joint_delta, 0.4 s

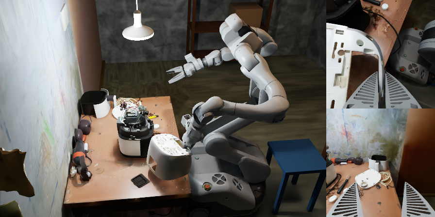R joints -128 4 8 -163 4 -18 6, 334 -265 221, 92 -1 -38, -1 -100 1, 119. L joints 100 67 -42 -128 -9 42 -73, 319 347 113, 13 -32 -94, -92 -39 0, 16. Camera 583 1626 1269, -9 -82 -56, -99 11 0

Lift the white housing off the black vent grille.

L578526494542452446535484
